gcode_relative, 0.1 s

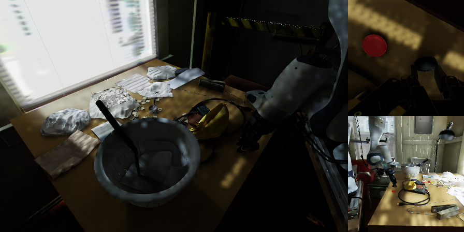R 351 9 23, 26 0 -97, -1 100 0, 29. Camera 474 476 520, 20 -74 -65, -96 -26 0

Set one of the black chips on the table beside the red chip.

G91 G1 X-0.6 Y-0.2 Z-0.5 A0.0 B0.0 C0.0 S0.0
